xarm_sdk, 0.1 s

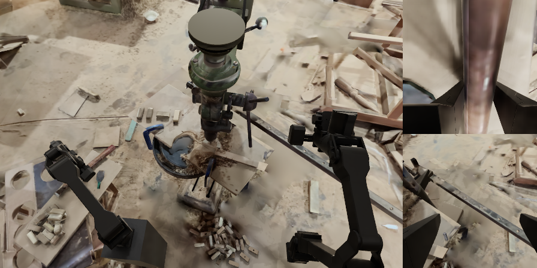R 350 -313 275, 74 0 -67, 1 -100 0, 86. L 331 643 -216, 13 -9 -99, 60 80 1, 25. Camera -109 27 979, 51 3 -86, 8 -100 1
right.set_servo_cartesian([350.4, -312.6, 275.2, 179.6, -47.7, 0.6])
right.set_gripper_position(850)
left.set_servo_cartesian([330.9, 643.4, -215.6, 179.7, 9.1, 143.1])
left.set_gripper_position(244)

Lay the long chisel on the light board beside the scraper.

right.set_servo_cartesian([350.5, -312.6, 275.2, 179.6, -47.8, 0.6])
left.set_servo_cartesian([330.9, 643.4, -215.6, 179.6, 9.1, 143.1])
left.set_gripper_position(495)
